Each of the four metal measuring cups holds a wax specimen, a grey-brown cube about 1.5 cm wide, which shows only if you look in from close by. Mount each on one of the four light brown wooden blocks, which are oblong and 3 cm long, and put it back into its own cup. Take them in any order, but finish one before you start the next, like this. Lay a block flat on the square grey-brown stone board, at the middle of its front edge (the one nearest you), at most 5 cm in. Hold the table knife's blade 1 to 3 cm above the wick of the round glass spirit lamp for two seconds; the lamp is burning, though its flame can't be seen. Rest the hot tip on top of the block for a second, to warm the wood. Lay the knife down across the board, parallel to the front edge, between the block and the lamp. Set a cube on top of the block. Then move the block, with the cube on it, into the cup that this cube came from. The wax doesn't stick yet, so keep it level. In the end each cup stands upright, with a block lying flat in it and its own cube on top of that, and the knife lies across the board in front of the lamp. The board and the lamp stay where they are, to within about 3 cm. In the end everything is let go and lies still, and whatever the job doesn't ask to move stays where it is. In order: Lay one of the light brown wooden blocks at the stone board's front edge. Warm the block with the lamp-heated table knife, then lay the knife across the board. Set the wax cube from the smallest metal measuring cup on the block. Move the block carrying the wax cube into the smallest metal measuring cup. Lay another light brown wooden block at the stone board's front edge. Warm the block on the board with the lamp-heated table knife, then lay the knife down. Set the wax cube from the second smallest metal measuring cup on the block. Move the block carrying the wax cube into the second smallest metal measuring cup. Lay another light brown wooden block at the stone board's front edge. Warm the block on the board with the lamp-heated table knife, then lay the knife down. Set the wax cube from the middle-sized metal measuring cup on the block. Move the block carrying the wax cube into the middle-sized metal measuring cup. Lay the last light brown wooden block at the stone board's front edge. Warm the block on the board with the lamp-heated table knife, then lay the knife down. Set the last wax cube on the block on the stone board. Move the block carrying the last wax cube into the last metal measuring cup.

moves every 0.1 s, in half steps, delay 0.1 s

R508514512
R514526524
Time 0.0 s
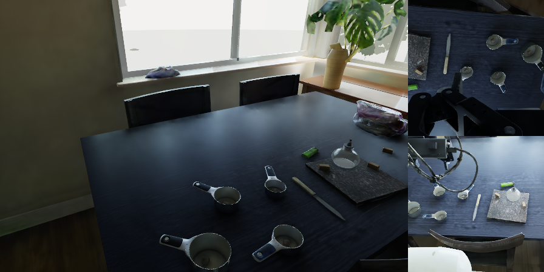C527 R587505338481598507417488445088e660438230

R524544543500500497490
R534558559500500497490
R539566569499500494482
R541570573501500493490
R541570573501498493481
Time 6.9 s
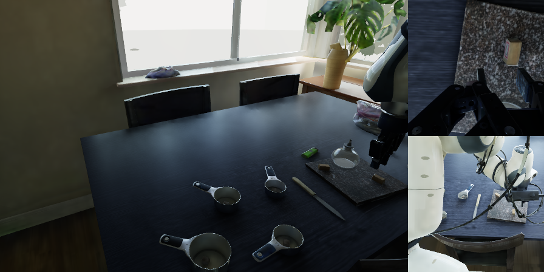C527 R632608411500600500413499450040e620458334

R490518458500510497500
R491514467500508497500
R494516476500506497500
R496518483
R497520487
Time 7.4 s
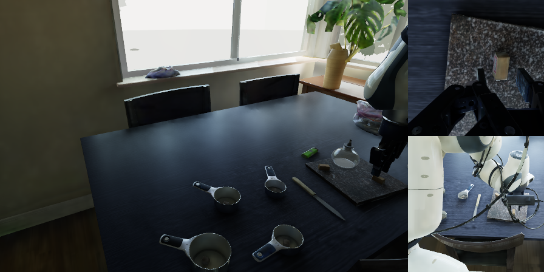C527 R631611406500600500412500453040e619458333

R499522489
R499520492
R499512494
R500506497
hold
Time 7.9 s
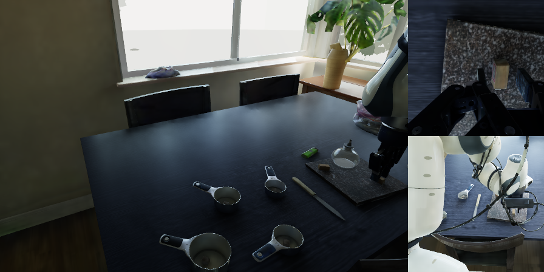C527 R631614405500600500412500453040e619459335

hold
hold
hold
R498504499
R498508499
R498510499
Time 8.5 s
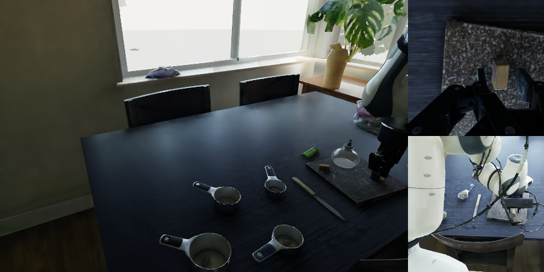C527 R631615405500600500411500454040e619460335

R500512500
R500510500
R502506501
hold
hold
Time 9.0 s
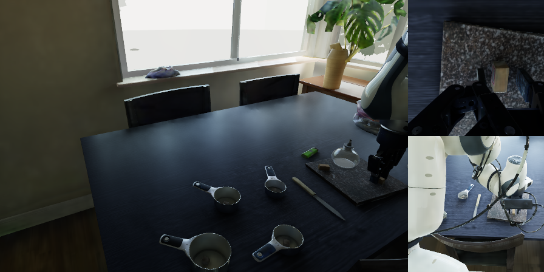C527 R631616405501600500411500454040e619461335

hold
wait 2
R500502500500500500460
R500502500500500500460
R500502500500500500463
R500500500500500500473
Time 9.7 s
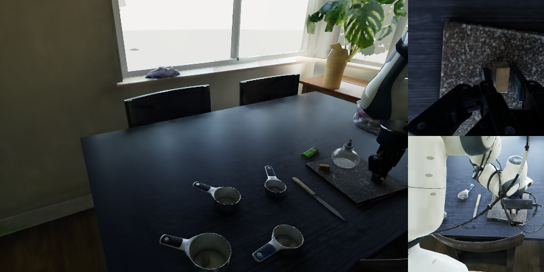C527 R631616405501600500411500454023e619461335

R500500500500500500482
R500500497499500502486
R500480497500502500486
R498460496500504500486
R490438481500508500490
R481420463499512502490
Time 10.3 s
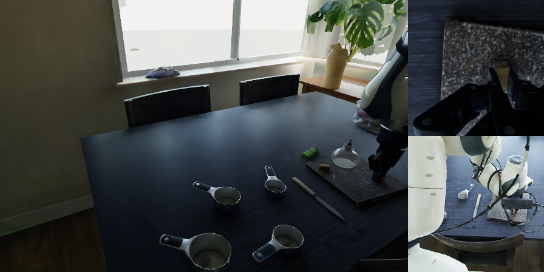C527 R631615406500600501410501456015e619459334

R473440441497514500490
R469464428496514499490
R473488426496512499490
R485496443496508499490
R495504462498506499490
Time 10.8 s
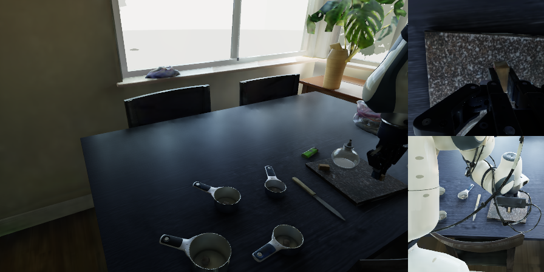C527 R626610399500600500407499463015e617455330

R499508476
R498510483
R497514485501504498490
R499518486
R500514487
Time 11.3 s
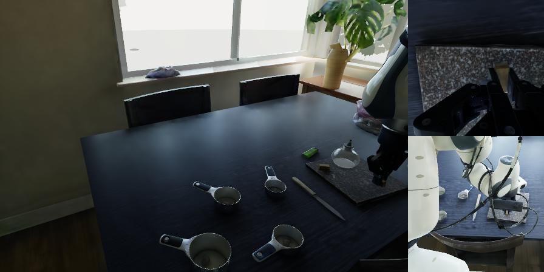C527 R625612397500600500406500465015e616455331

R500508490
R502502491
R502498494
R501496496
R501502496
R499506494
R501508493
R502510494
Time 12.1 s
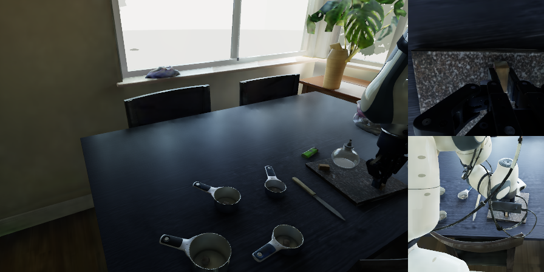C527 R625615396500600500406500466015e616456332

R502508494498500499518
R503506497498500499518
R501502498500500500518
R500500500500500500510
hold
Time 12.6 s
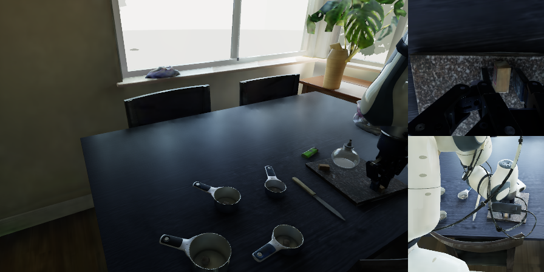C527 R625616396500600500406500466033e616457332

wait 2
R501482496
R499462492
R482444493500498500506
R464428493500498500506
R439438496
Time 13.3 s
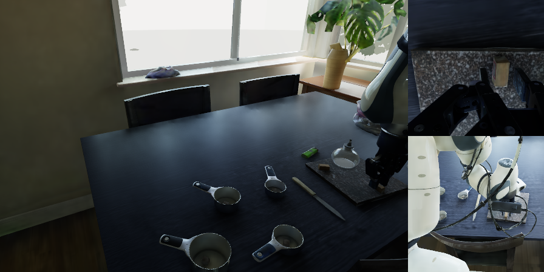C527 R624612397500600502406500467039e615455330

R420454496496496499500
R413470492494496498500
R414482494493494496500
R416488498493494496500
R418490502493496496500
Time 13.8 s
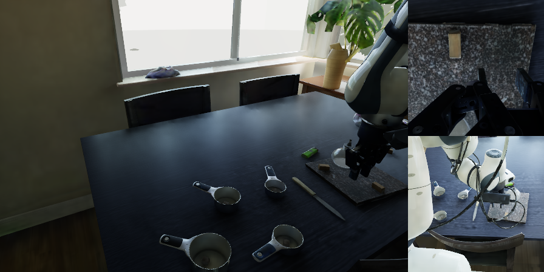C527 R608607398498600502406499466039e610452326

R421494504494496495500
R422498506494496495500
R421500507495494493500
R421502510495494493500
R421506510495496493500
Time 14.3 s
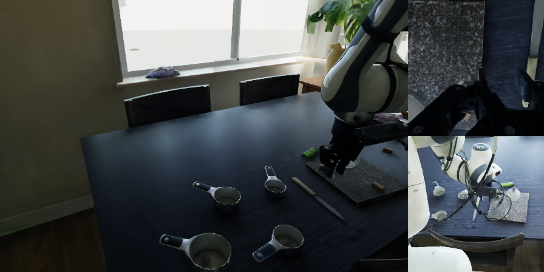C527 R590606399497600502407498464039e603454324

R424512510495496493500
R451512509495496493500
R468528507496496492500
R479538506496496492500
R483544504495496493500
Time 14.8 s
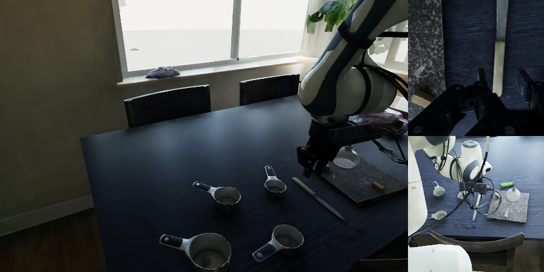C527 R577609400497600502407498463039e597458324

R488536505495496493500
R491534505497496495500
R496530505497496495500
R497528503
R497526503
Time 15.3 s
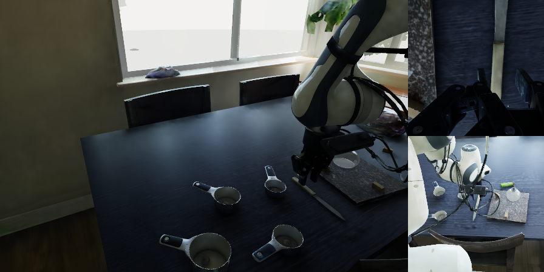C527 R575615400499600500407499463039e595463326

R499524504
R499516504
R499510504
R499506504
R499502504
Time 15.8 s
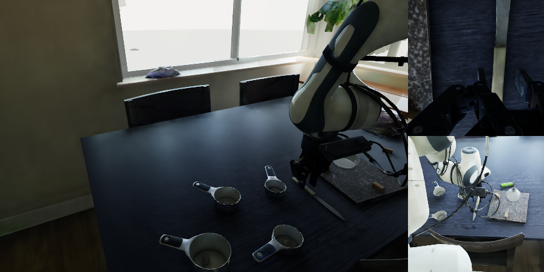C527 R575618400499600500407499462039e594465327

R501502506
R502506504
R502510501
R503512500
R503512500
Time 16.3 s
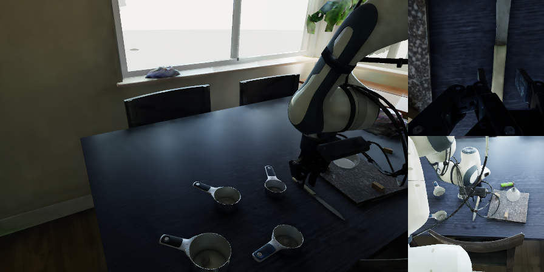C527 R575619400500600500408500462039e593466327

R502508501
R502504501
hold
hold
hold
R502500501500500500462
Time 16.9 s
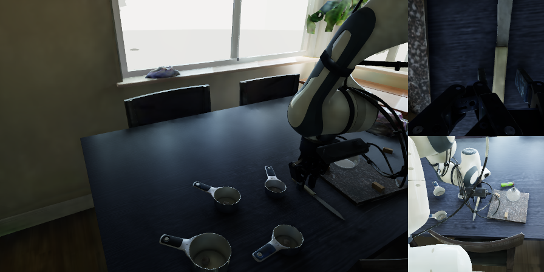C527 R575620400500600499408500462039e593467328

R502500501500500500462
R500500500500500500465
R500500500500500500474
R498500499500500500484
R500500500500500500487
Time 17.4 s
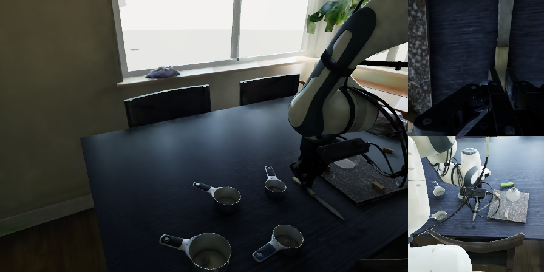C527 R575620400500600499408500462013e593467328

R501480496500500500487
R504460493500500500487
R504442493500490500490
R503428490500480500490
R507424488498466499490
R509424486496454499490
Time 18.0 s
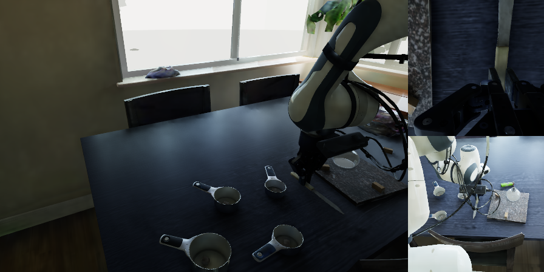C527 R574614402500600502411501455013e595463327

R514428483496446499490
R515432482494444501490
R515434479493442499490
R514436477493440499490
R515436482493440499490
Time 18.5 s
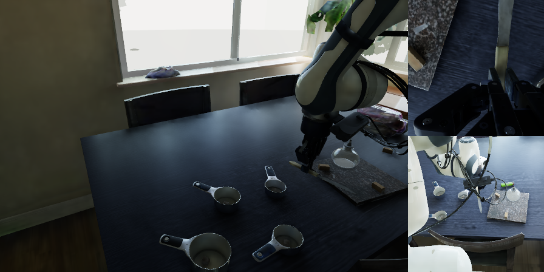C527 R575604404501600502430502429013e599457324

R516438484494440501490
R520442488494440501490
R523444491494440501490
R527450496493440499490
R528454500493440499490
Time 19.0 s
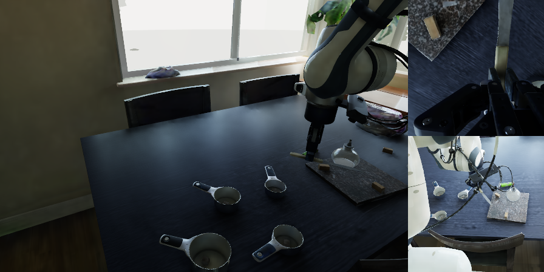C527 R577596407500600503460503408013e605452323

R530460507493440499490
R531464513494440501490
R530470517494440501490
R530476520494440501490
R529482521496438499490
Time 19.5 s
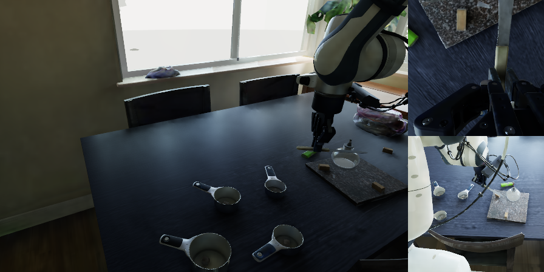C527 R583591411500600502494502400013e611451325

R528486523496438499490
R526492525494442498490
R523498522493448499490
R516502518493458499490
R513504516494472501490
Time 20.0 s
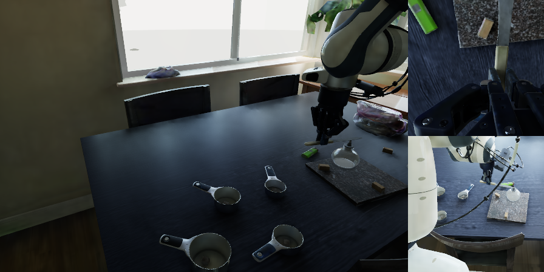C527 R588590416500600502524502403013e615451327

R510504513494482501490
R509504510496488499490
R508502509496492499490
R509502508496494499490
R511502509494494501490
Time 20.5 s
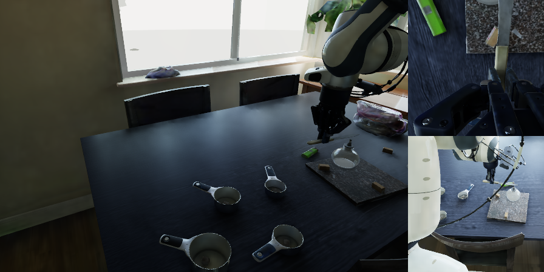C527 R590590420500600502531502405013e617453329

R509500505494494501490
R504500501494494501490
R500500497494494501490
R495500493493494499490
R496500492493494499490
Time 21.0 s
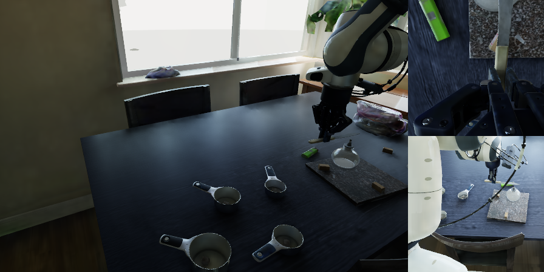C527 R592590421500600502532502405013e618454330

R497500495496496499490
hold
hold
hold
hold
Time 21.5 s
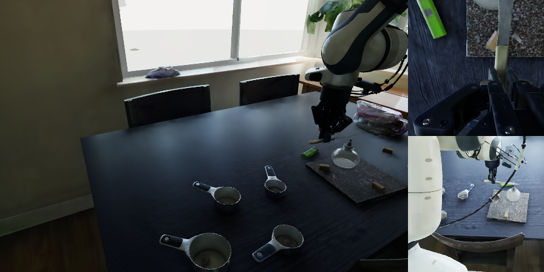C527 R591590421501600500534500406013e617454330

hold
hold
hold
hold
hold
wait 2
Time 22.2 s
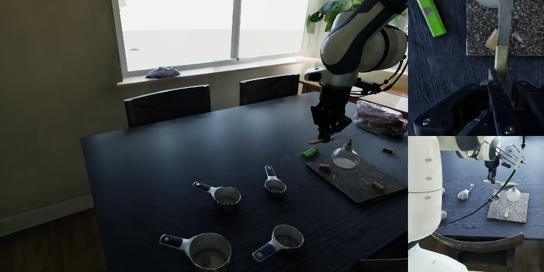C527 R591590421500600500534500406013e617454330

hold
hold
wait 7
R501500483
R502500466
R504498439
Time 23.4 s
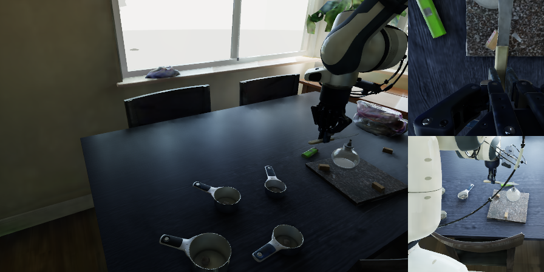C527 R591591420501600499534499406013e617453329

R505496419
R505490406502500504490
R506486399502502507490
R507486394502502510490
R506488393501500511490
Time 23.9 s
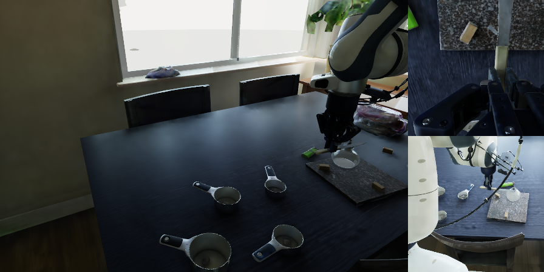C527 R592592406500600497533497406013e618449325

R504498394501500511490
R506506399501498514490
R507524410501498514490
R507536423503498513490
R507528448502500510490
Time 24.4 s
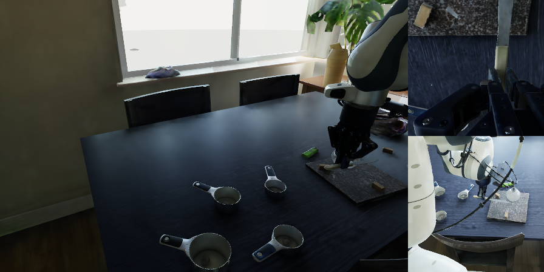C527 R592597390493600495534497406013e620444321

R502532466504500508490
R498536477504500508490
R497540485504498508490
R495540488502498507490
R495536493503498505490
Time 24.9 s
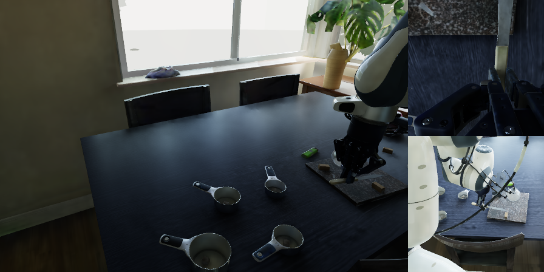C527 R594603385490599494533498406013e622446323

R494530498503500505490
R492524501503500505490
R492522504503500505490
R489520507505498504490
R491516508505498504490
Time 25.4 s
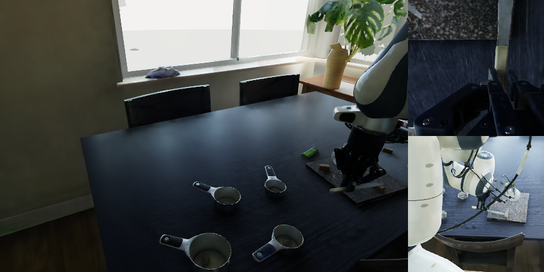C527 R594608383490599493533497406013e622449326

R491512508505498504490
R491508508505500504490
R491504508505500504490
R489504507505500504490
R489504507
R489504507
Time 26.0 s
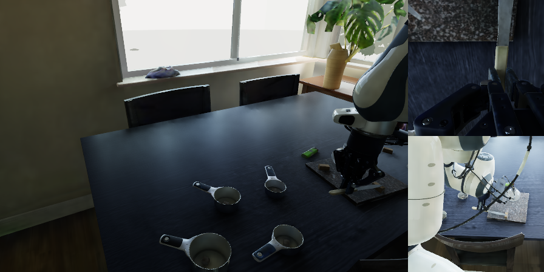C527 R594609384489599494533498406013e622450327

R492504504
R496504502
R498504499
R498504499
R500504497
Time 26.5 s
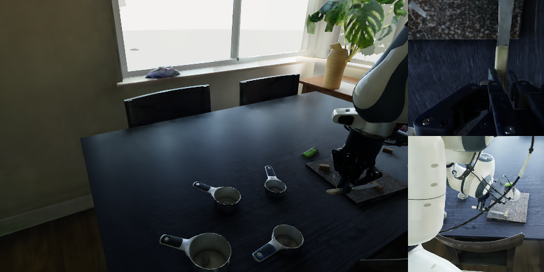C527 R593609385488599496533500406013e623450328

R500504497
R500504497
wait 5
R509488508500498497490
R517476517502500494490
R536478538503500490490
R556482557504500485490
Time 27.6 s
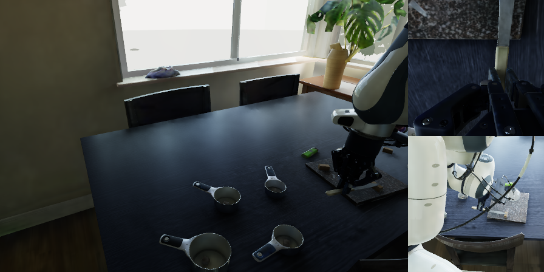C527 R594609386488599497534501406013e623451329

R567488569503500484490
R568494572501502483490
R547498552500502487490
R541506547498504490490
R538508542497504495490
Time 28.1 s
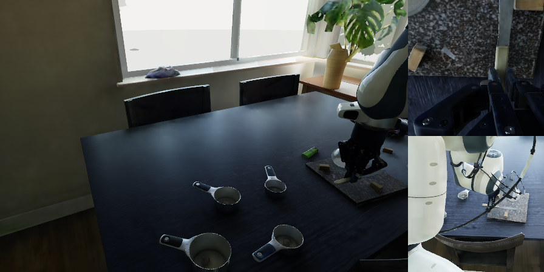C527 R604609397494600500535502406013e624453330

R538508542497502495490
R533506535497502495490
R529510527
R523514519
R520514517
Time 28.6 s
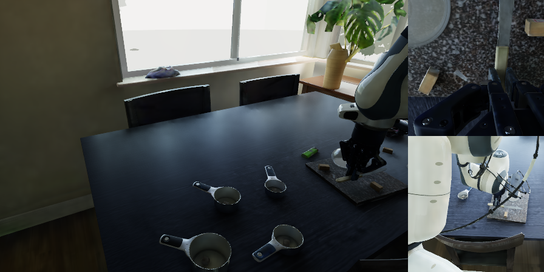C527 R608612402495600500533502406013e625456333

R518514515
R518512515
R518504513
R515498510
R514494509
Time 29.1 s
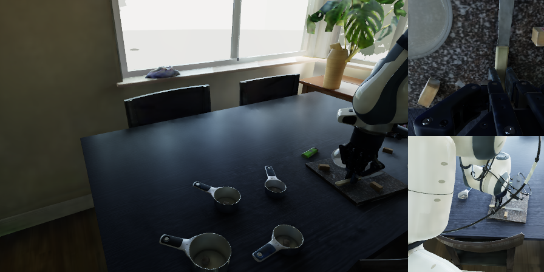C527 R609615403496600500533501406013e625459335

R512492507
R513490506
R512496505
R507502501
R503506500
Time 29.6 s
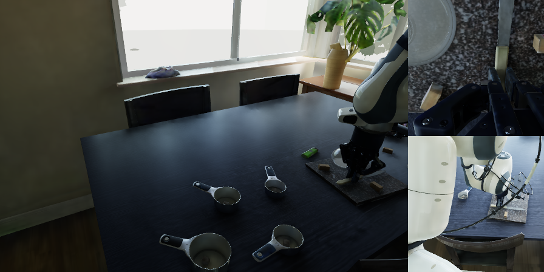C527 R611615405497600499534500406013e625460336

R500508497
R498508499498500499517
R498506499500500500517
R500504500500500500517
R498502499500500500509
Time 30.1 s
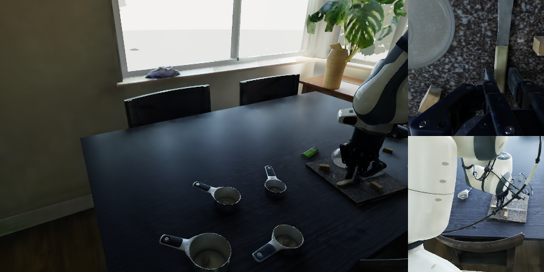C527 R611616404497600499534500406030e625460336

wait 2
R498480496
R500460490
R498432490500508500500
R495406488498518499500
R474400484498530499492
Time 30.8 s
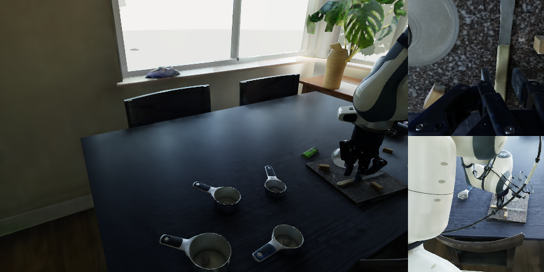C527 R611612406497600499532500405030e624458334

R453404482498540499492
R428430474498546499494
R412456468498550499500
R406476463498552499500
R407488465498552499500
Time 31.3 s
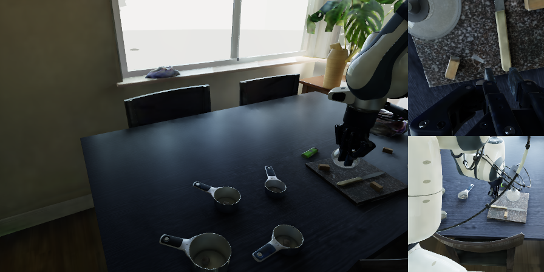C527 R599601405498600500508501400022e619451328

R407490467498552499500
R409490471498552499500
R410490477497552500500
R410492480497552500500
R409494484499554502500
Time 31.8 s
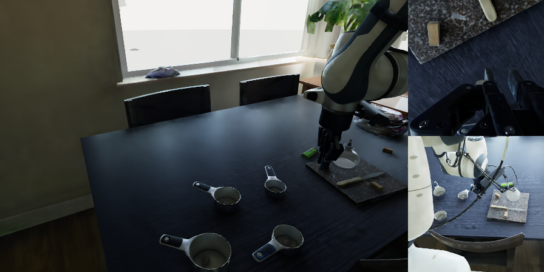C527 R581600401499600500480500402022e608451324

R408498486498554499500
R406502485498552499500
R409504487498550499500
R432504491498538499500
R443506494497536500500
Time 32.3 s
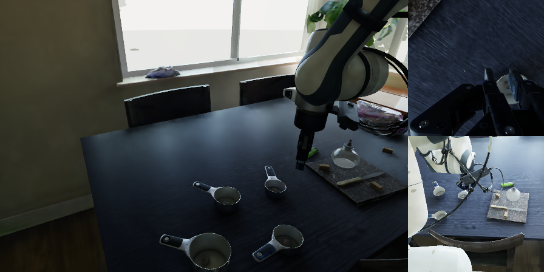C527 R564599398500600501454501411022e600453321

R453508494497534500500
R457508495497532500500
R458508494497528500500
R468506494499520502500
R473508495499518502500
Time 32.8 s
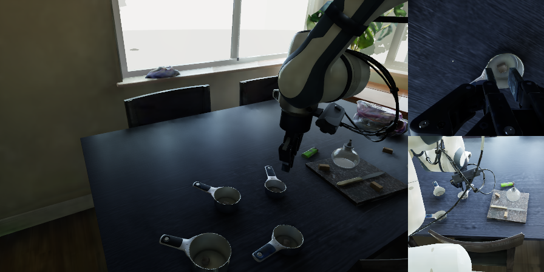C527 R556600397500600501442501419022e595455320

R480510496499518502500
R480512496497518500500
R480514496497518500500
R478514495497518500500
R478514495497518500500
